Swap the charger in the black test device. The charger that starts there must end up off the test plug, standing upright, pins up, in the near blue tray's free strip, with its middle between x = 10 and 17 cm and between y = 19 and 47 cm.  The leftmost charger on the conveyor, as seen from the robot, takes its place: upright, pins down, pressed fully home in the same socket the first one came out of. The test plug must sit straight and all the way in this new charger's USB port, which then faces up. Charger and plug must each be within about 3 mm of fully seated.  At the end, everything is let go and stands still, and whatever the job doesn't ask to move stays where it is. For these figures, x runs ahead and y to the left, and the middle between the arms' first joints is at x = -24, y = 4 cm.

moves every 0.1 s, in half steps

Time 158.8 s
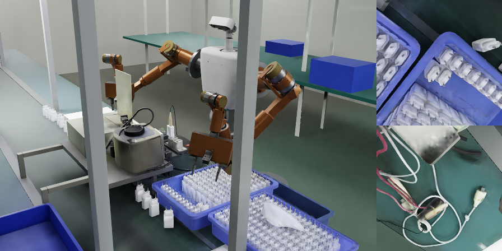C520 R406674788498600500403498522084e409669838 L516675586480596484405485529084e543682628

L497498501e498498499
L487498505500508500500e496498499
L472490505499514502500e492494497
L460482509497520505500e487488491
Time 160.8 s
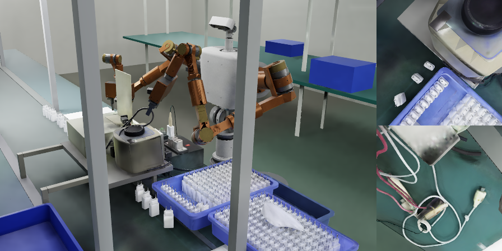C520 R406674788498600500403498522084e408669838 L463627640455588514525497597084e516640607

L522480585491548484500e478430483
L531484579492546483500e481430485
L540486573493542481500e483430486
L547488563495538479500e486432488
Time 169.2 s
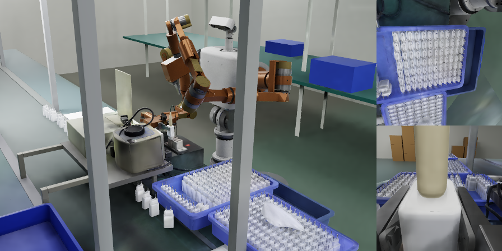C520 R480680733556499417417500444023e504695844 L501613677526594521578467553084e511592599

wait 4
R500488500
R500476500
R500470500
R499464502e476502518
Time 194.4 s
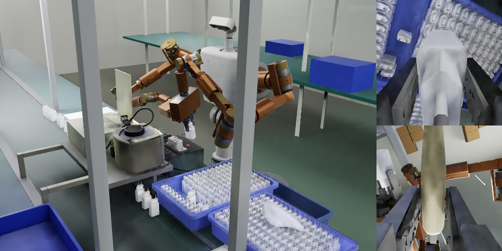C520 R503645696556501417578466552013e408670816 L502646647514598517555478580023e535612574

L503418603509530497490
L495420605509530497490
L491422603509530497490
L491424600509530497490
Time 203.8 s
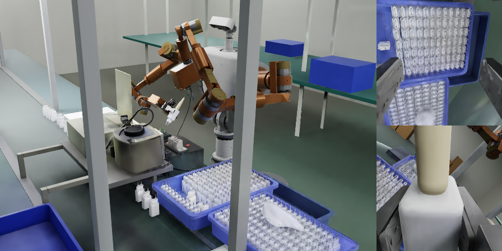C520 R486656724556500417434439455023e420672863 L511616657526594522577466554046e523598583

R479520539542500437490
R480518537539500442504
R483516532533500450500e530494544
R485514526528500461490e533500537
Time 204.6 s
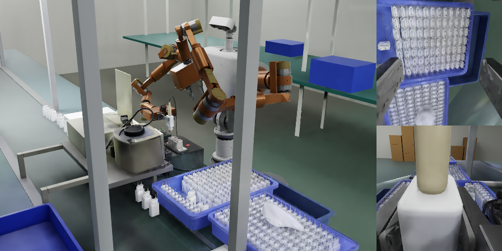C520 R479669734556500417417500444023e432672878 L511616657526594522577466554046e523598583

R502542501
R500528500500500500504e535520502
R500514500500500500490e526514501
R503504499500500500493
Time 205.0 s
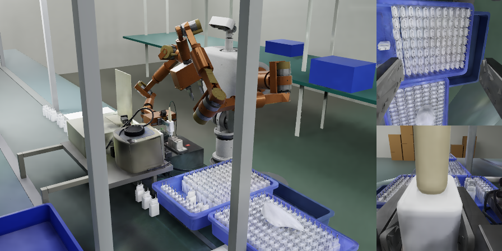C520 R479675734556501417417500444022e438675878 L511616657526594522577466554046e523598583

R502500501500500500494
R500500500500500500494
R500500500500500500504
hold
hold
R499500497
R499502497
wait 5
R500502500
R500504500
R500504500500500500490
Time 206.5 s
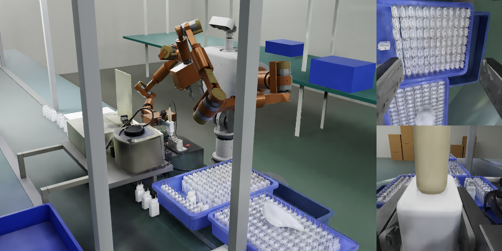C520 R479675733556501417417500444023e438675878 L511616657526594522577466554046e523598583

R500504500
R500504500
R500506500
R500506500e514508497
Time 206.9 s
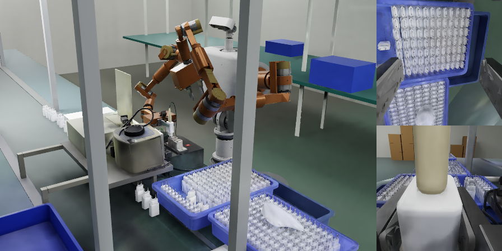C520 R479676733556500417417500444023e439676878 L511616657526594522577466554046e523598583

R500504500e516508498
R501504498
R500504500
R500504500
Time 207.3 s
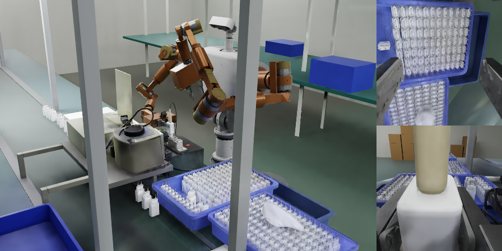C520 R480677733556500417417499444023e441677878 L511616657526594522577466554046e523598583

R500506500501500498504
R500506500
R500504500500500500490
R500506500
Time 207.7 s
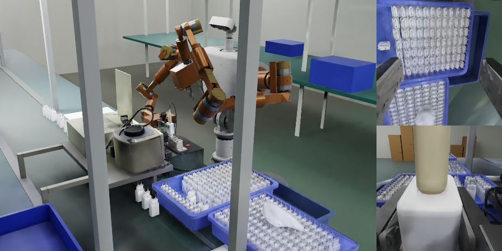C520 R480677733556500417417500444023e441677878 L511616657526594522577466554046e523598583

R500506500
R500506500
R500506500
R500504500
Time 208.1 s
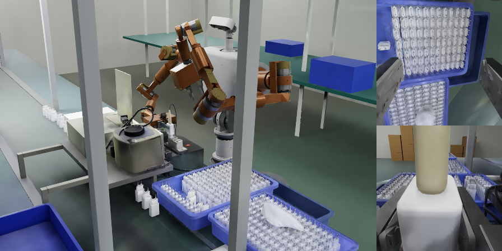C520 R479678733556500417417500444023e442678878 L511616657526594522577466554046e523598583

Re513506499
Re511506498
hold
hold
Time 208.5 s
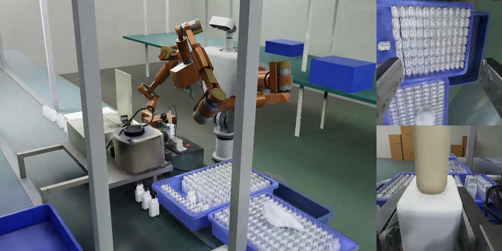C520 R480679733556500417417500444023e444678878 L511616657526594522577466554046e523598583

R500506500
R500510500
R500510500
R499510502
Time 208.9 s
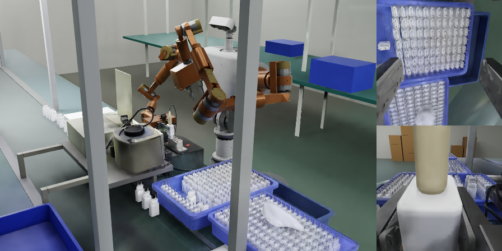C520 R480680733556500417417500444023e444679878 L511616657526594522577466554046e523598583

R499510502
R498512499
R500514500
R500510500
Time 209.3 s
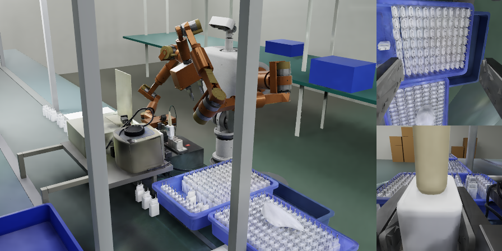C520 R480681733556499417417500444023e445679877 L511616657526594522577466554046e523598583

R499512502
R499514502e517508500
R500512500e516506498
R501508498
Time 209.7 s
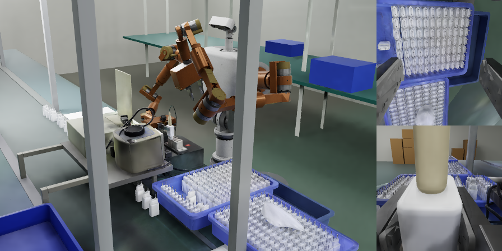C520 R480681733556497417417501444023e447680877 L511616657526594522577466554046e523598583

R500508500
R502508501
R502508501
R500508500
R500508500
R500508500
R501494498
R501482498
R501492498501500503514
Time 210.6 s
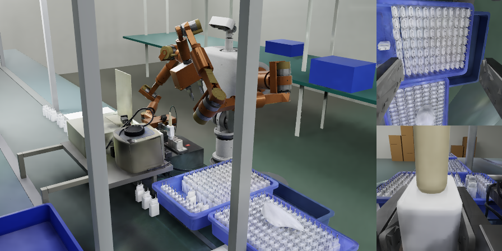C520 R480681733556500417417500444027e446680877 L511616657526594522577466554046e523598583

R500498500500500500510
hold
hold
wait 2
R491498513
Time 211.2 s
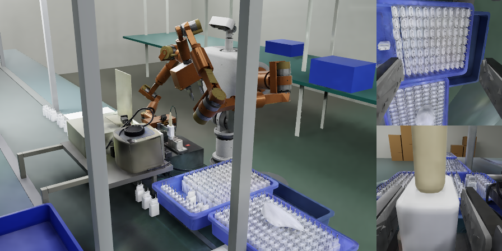C520 R480681733556500417417500444033e446680877 L511616657526594522577466554046e523598583

R481496528
R468490548
R458486566
R448476578e515454563
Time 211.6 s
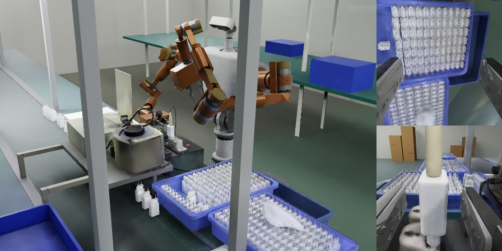C520 R473679743556500417417500444033e446673886 L511616657526594522577466554046e523598583

R443466585e516446566
R446466580
R453468574
R462474561
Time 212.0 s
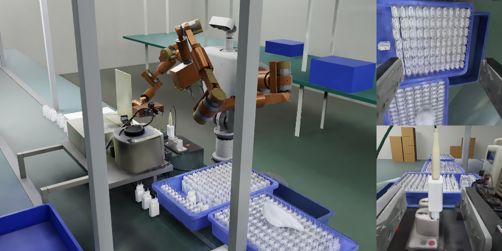C520 R461671760556500417417500444033e448661899 L511616657526594522577466554046e523598583

R467478550e517472528
R477484535e520488516
R484492523
R492496512
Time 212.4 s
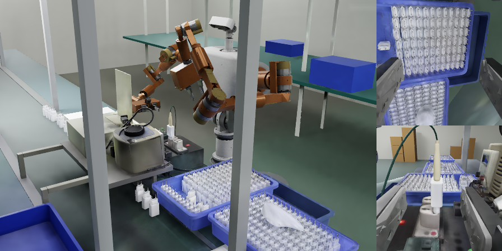C520 R456667768556500417417500444033e451656904 L511616657526594522577466554046e523598583

hold
hold
hold
hold
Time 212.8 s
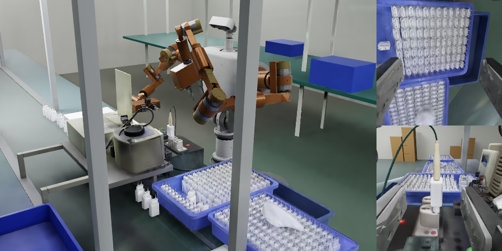C520 R456667768556500417417500444033e451656904 L511616657526594522577466554046e523598583

hold
hold
hold
hold
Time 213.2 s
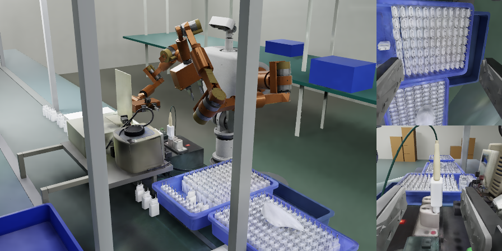C520 R456667768556500417417500444033e451656904 L511616657526594522577466554046e523598583

hold
hold
hold
hold
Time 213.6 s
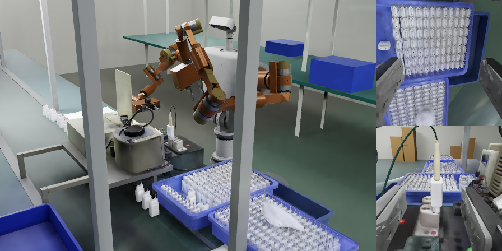C520 R456667768556500417417500444033e451656904 L511616657526594522577466554046e523598583

done
